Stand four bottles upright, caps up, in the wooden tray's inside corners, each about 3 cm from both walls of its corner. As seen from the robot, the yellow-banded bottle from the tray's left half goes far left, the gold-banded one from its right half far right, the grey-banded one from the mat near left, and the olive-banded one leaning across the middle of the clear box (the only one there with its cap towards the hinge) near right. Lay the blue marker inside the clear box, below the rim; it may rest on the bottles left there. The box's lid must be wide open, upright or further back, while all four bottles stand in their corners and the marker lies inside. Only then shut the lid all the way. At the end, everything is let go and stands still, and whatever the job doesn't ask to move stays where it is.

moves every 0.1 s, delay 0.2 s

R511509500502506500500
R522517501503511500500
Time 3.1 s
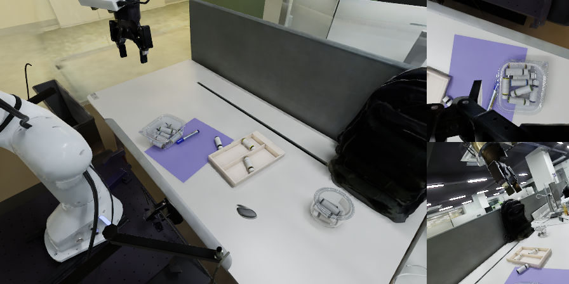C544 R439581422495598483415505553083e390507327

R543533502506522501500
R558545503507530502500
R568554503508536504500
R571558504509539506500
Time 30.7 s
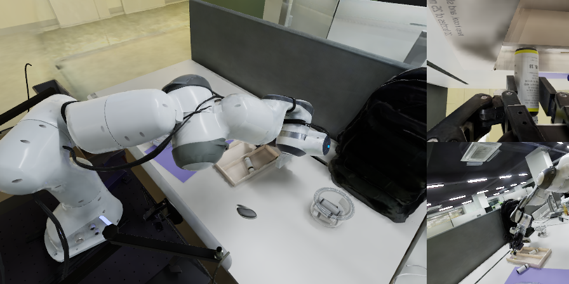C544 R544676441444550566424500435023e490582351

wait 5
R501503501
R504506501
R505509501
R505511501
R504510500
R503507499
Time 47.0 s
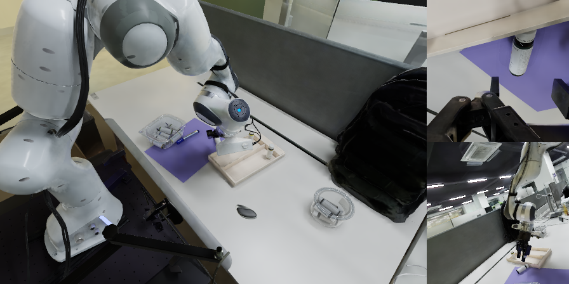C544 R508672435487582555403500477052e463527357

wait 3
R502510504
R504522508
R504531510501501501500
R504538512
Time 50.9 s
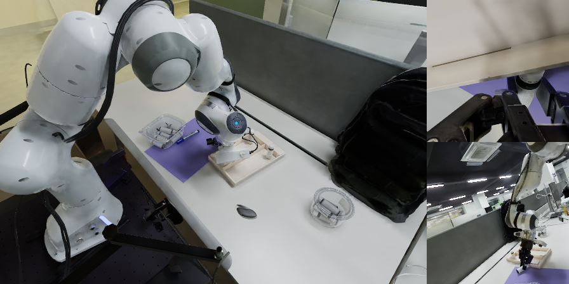C544 R509683436488583554402500478023e468533360

R493439470466501495490
R494448473465502495490
R495462474465504495490
R497473472465505494490
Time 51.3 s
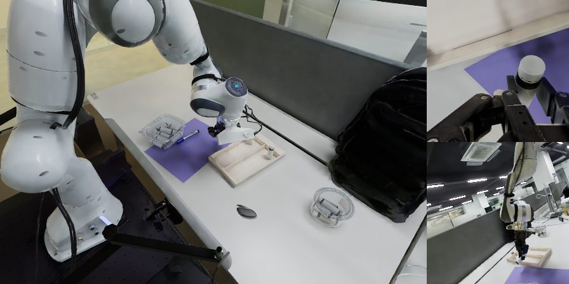C544 R510668431493596527403499475023e453522368

R498481470465505494490
R501484471465505493490
R504485473465505492490
R507487475465505491490
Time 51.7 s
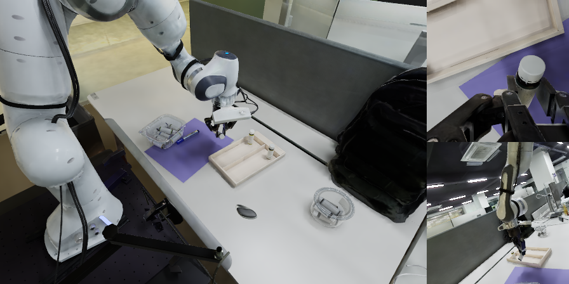C544 R508663426498600494403497476023e443519375

R509490477464505491490
R511493478464505490490
R514494479463504489490
R516493479463504487490
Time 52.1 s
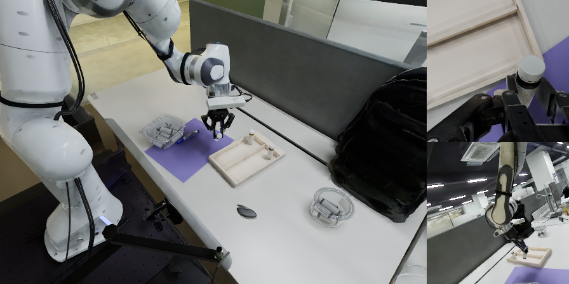C544 R506661421503593462403494478023e440523383

R517493480463503487490
R517493480463503486490
R517505484469503487490
R518517487475502488490
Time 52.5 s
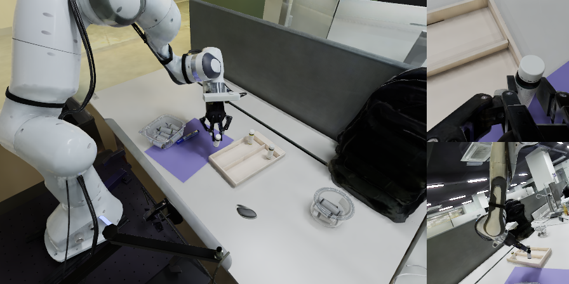C544 R505663417508575434402493480023e440533394

R519521490483502489490
R519519490489502491490
R518510492493502492490
R516509496497502492490
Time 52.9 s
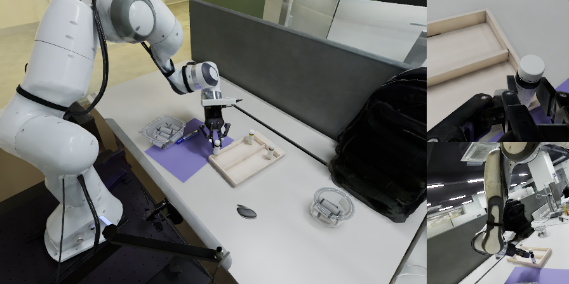C544 R506671415511561421402494481023e441544403

R513511495498502492490
R511513494499502492490
R511513494499501493490
R511513494499501493490
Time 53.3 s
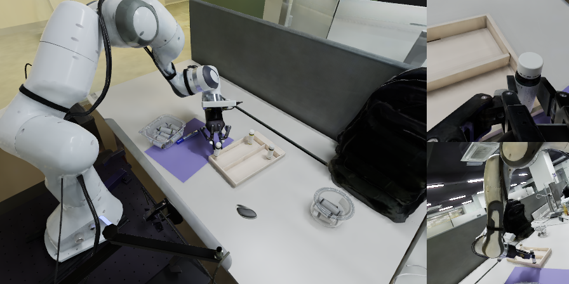C544 R506672414511559420402494482023e442547405

R511513494499501493490
R511513494499501493490
R511513494499501493490
R511513494499501493490
R511513494499501493490
R511513494499501493490
R513512492498501492490
R514512490496502491490
R516512489494502491490
R518512487492502490490
R519511486492501490490
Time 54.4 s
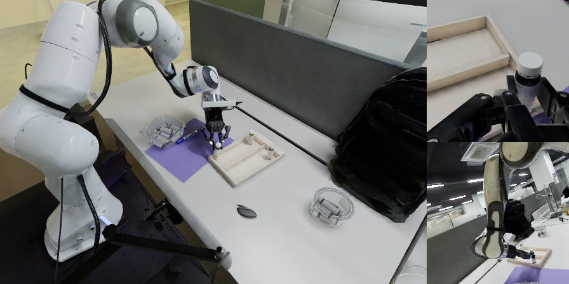C544 R506672414511558419402494482023e442548406

R520511487492501489490
R520517492494501490490
R521517497495500491490
R520512500496500492490
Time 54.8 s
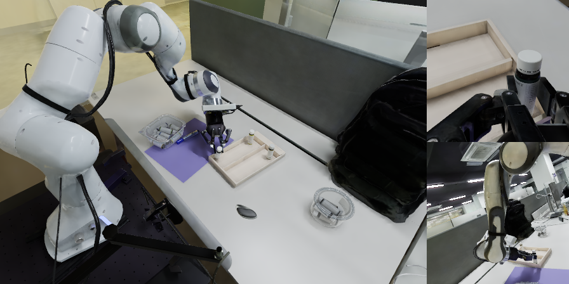C544 R507677411512553416401496483023e442552408

R520516501499500492490
R520516500500500492490
R519516499500500492490
R518516498501500492528
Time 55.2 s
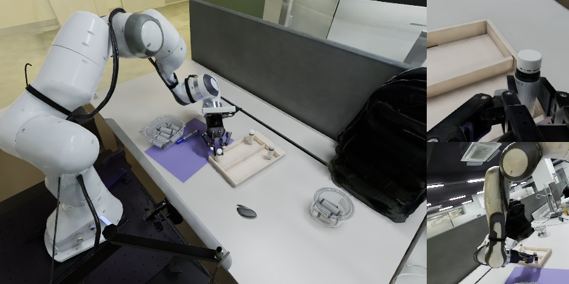C544 R507677411512549414401496484023e443556409

R518516498501500492528
R518505508501500492538
R515487515499500493530
R507457524500501495521
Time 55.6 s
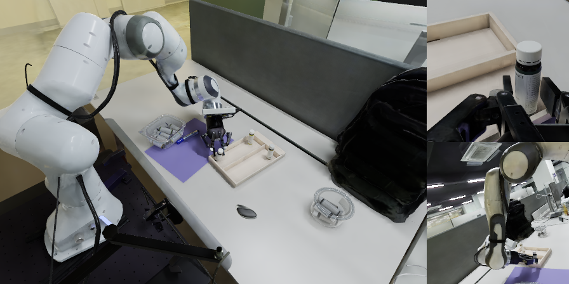C544 R508681412513550415402497483039e443558410

R497436530501500497512
R465436525506495508500
R437442518511491518500
R416454508516486526500
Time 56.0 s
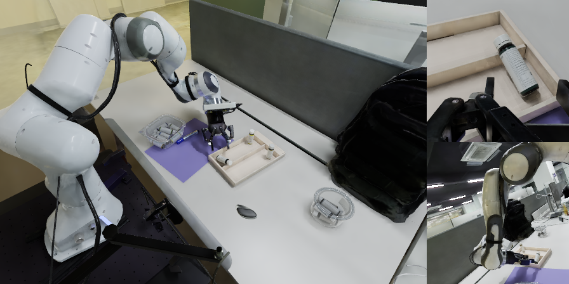C544 R508674421516553417402497479060e441555409

R407465501520482530500
R406472495522478530460
R407476491523476530460
R409478490524474528460
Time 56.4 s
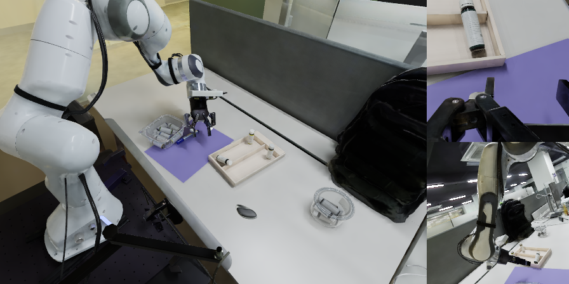C544 R482668431511571430413473459058e435537401

R412479490524473526460
R413479491525471523460
R415480492526469520470
R416480493526468517479
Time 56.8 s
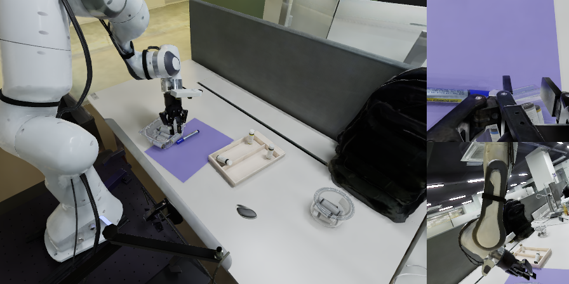C544 R453667435503588453439464429022e427522388

R418481492527467514488
R421482493527467511500
R425484493527467509500
R447497493521474504500
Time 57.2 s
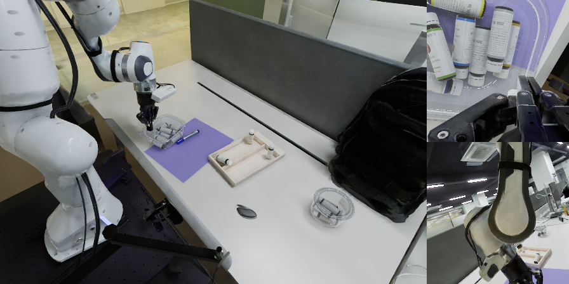C544 R425665440495598480475479406000e419513377

R467511494516480501500
R490519498509489499500
R502524503504495499500
R507518503
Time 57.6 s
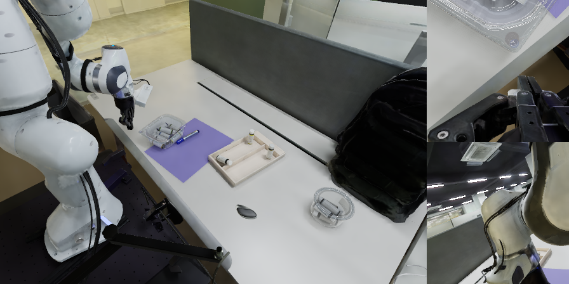C544 R409667441493600499499499400000e414511373

R508512502
R507506501
R506501500
R506499499
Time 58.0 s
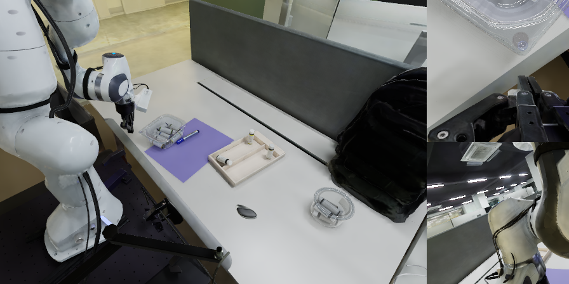C544 R409672442492600500501500400000e416513378

R505498498
R503498498
R502498498
R501498498
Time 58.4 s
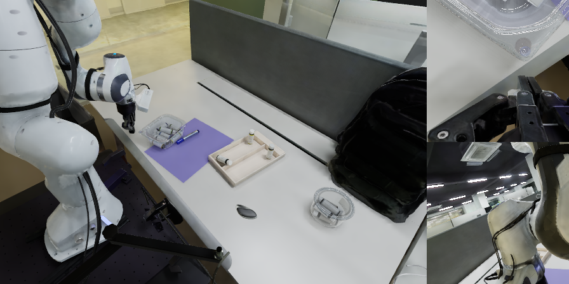C544 R410672442494600500502500400000e416513378

R501498498
R501498498
R501498498
R501498498
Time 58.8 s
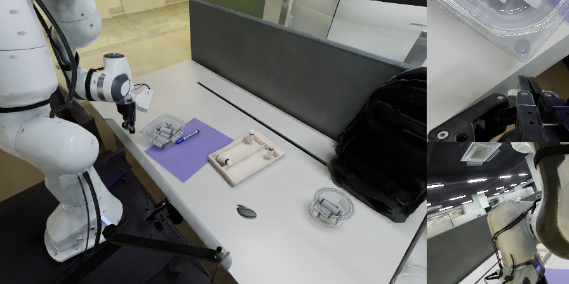C544 R410672442494600500501500400000e416513378

R500498498
R500498498
R500498498
R500499498
R500499497
R500500498
hold
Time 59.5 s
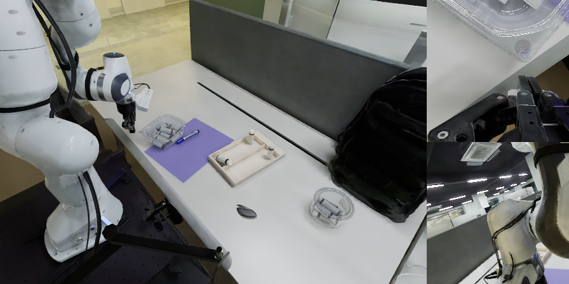C544 R410672442494600500501500400000e416513378

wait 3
R500509501500500501500
R500518502501499502500
R500526503
R499533505
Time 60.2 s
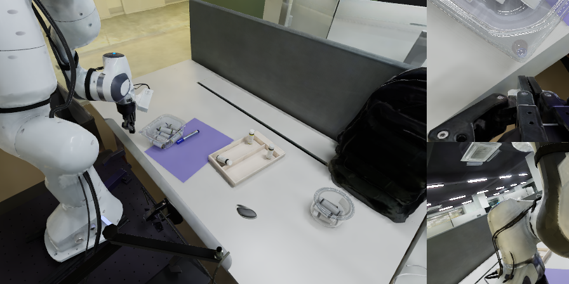C544 R411672441494600499501499400000e416513379

R499534506
R497533508
R500525510
R504519512
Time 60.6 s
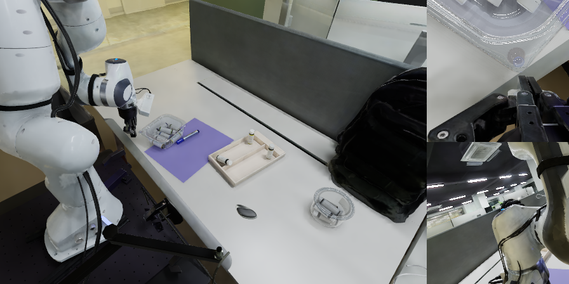C544 R411678440494600499502499400000e418516383

R508511511
R510505510
R510500507
R511497505
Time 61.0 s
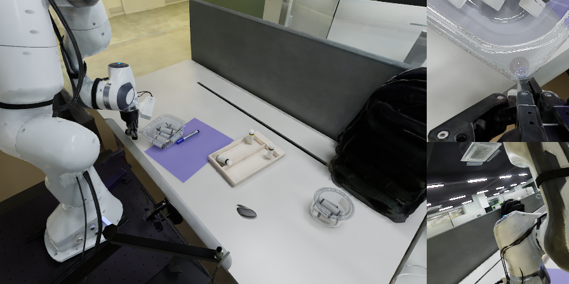C544 R412680441494600498501499400000e419518385

R509494505
R508490505
R507487504
R506485503
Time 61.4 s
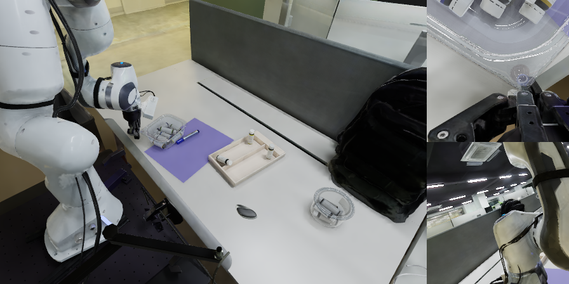C544 R414679441493600499500499400000e420517384

R506483502
R505482500
R505481499
R505479499
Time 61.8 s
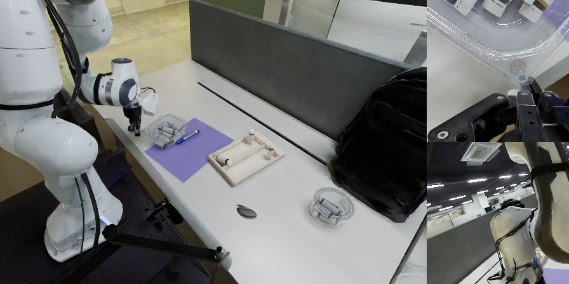C544 R416675442494600499501499400000e420515381

R505476498
R505473497
R507468496501501501500
R508465495
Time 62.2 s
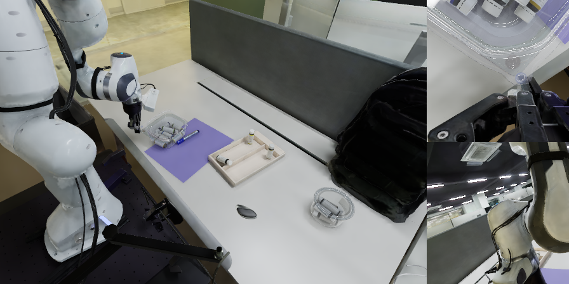C544 R417670442493600499501499400000e418512375

R511461495501515499500
R514458496501528497500
R519456495501538495500
R523455493501543494500
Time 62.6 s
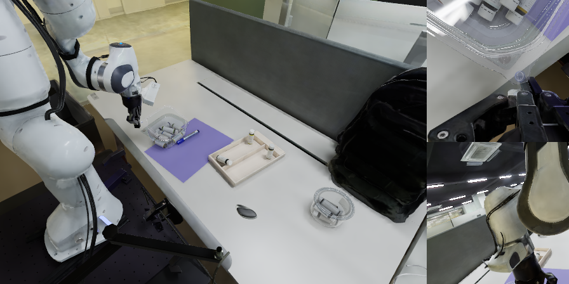C544 R419660440494600499489498401000e412508366

R528456488500539495500
R533457483500534496500
R546460476500523498500
R557463470501513499500
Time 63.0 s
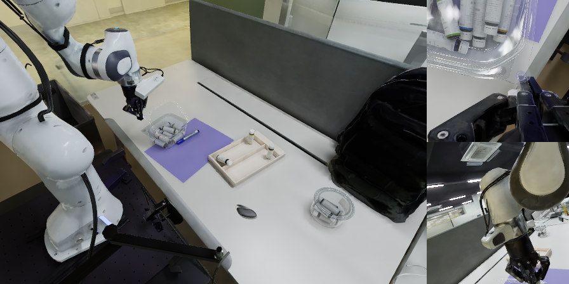C544 R427647438501600499452500412000e405505354

R567471465502507501500
R571479463502502502500
R566492465
R560502468
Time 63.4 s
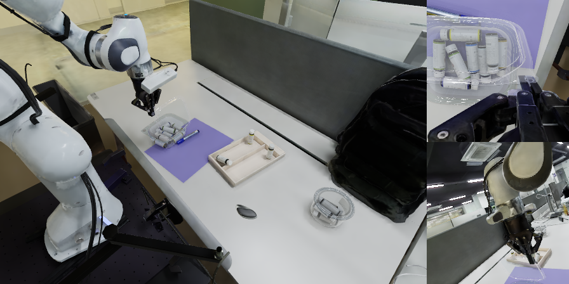C544 R446637428503600499441501419000e400504344

R528509502499492501538
R499511535498487501538
R477520566496479501536
R468529586495474503527
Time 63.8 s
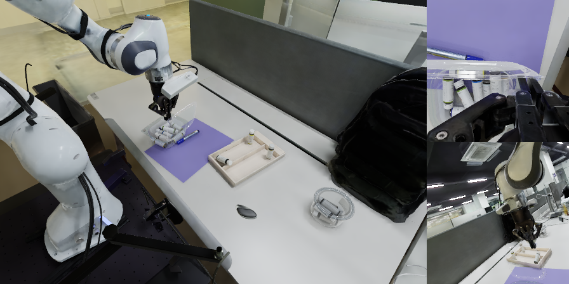C544 R458637422502600499443500418011e402504344

R470545592493470505519
R476559593492468507510
R485569582492472508500
R490575571493476509500
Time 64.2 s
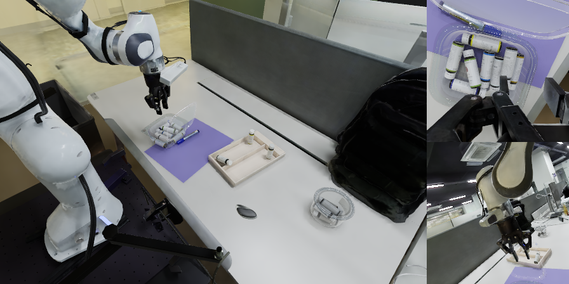C544 R448642443506600494469496405039e411506358

R494570547495484508500
R497563528497491507500
R499544517500495505500
R500527514501497503500
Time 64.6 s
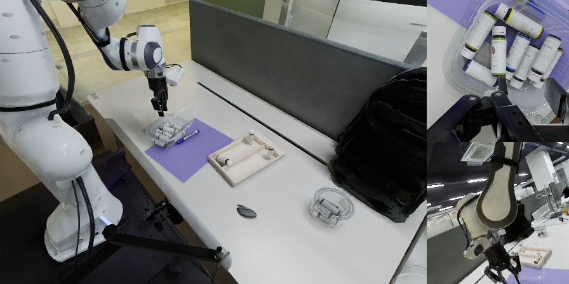C544 R445659455502599487487487402039e425514376

R501514513502497502500
R500508514503498502500
R500507513503498502500
R500508511502498502500
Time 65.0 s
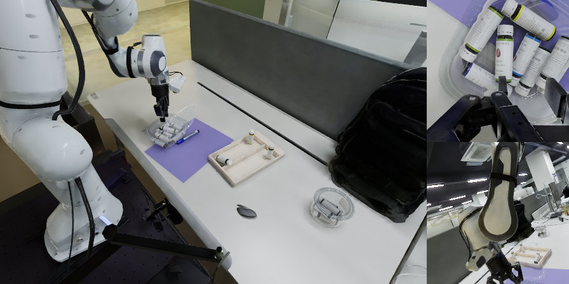C544 R446664456501599486488486402039e429517382

R499509509502498502500
R499508507
R499507504
R500503502
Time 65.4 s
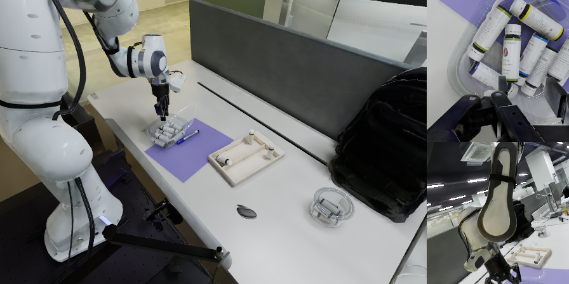C544 R446665458501599488490488401039e430518382

hold
R500498500
R500497499
R499498499
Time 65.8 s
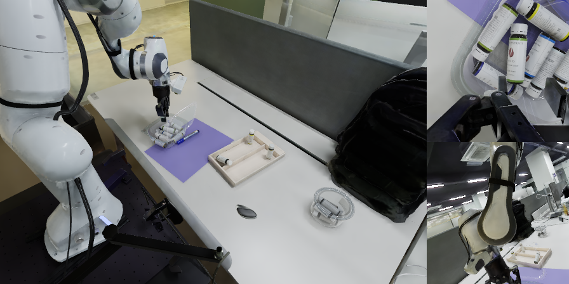C544 R446667459500599488491488401039e431519384

R499498498
R499498498
R499498498
R499498498
R499498498
R499498498
R499498498
R499498498
R499498498
R499498498
R499499498
R499499498
hold
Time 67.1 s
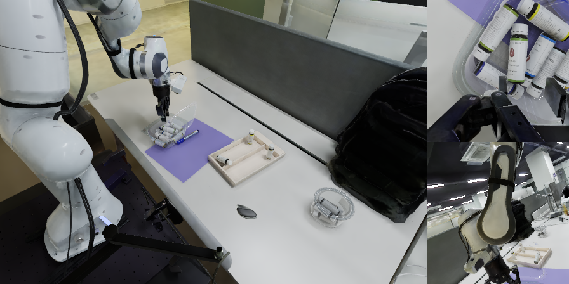C544 R446666459500599488490489401039e431519383

hold
hold
hold
hold
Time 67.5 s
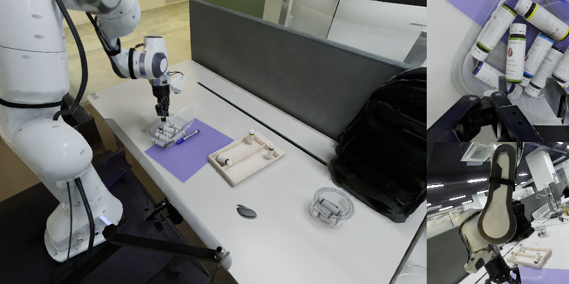C544 R446666459500599488490488401039e430518383

R499486498
R499471495
R503447494500501500500
R509427492501503500500
R516413488502504500500
R521407483503505501500
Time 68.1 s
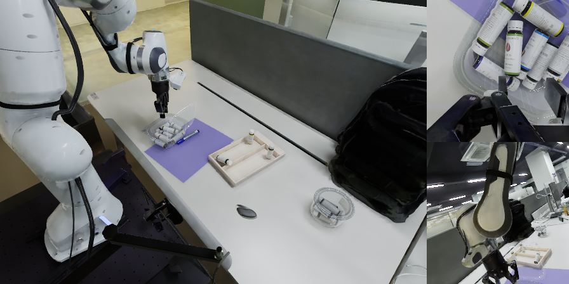C544 R446656459499599489489489401039e426514377

R531414471504508502500
R540424462506512503500
R553447451508516505500
R564466443509519506500
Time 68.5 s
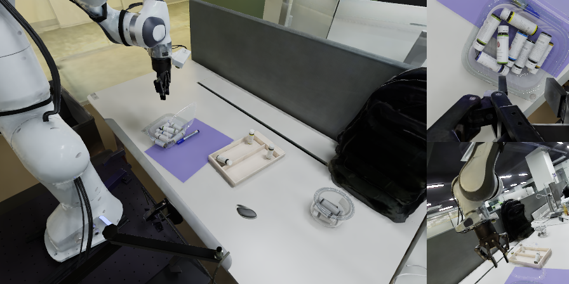C544 R453629455496600494482493402039e416507362

R569490439509520508500
R570506439509521509500
R567524443508520510500
R566536449508520509500
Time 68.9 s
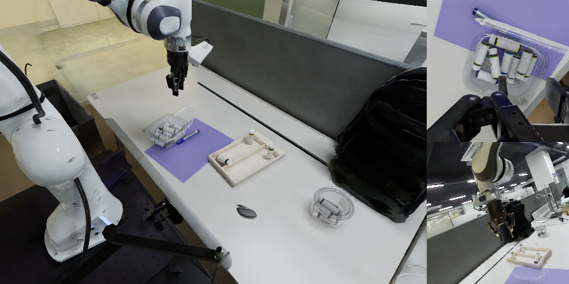C544 R472621438488599506462501407039e412504352

R564549455507519509500
R563559460507518509500
R562568464506516509500
R562574466505515510500
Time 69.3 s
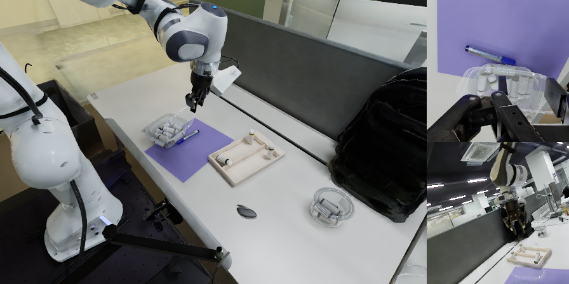C544 R489630422481596518444505417039e419505352

R563575469504514510500
R565575472503514510500
R558571480503511508500
R549569486502508506500
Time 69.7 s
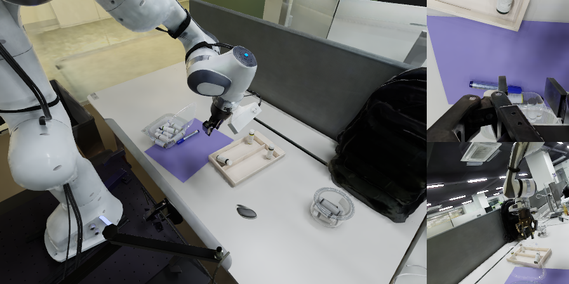C544 R504648410475593527431503427039e436510357

R530559494501505504500
R516549498500502502500
R509533502
R508520503
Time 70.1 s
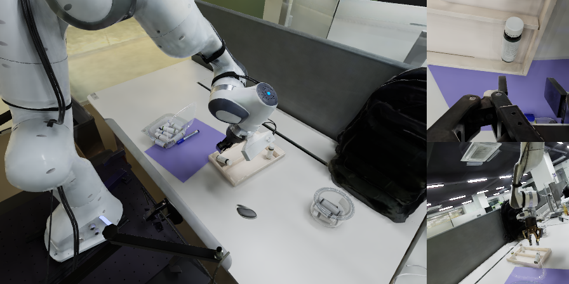C544 R512664405472591531426500433039e451518361

R509511504
R509508503
R507508502
R505508500
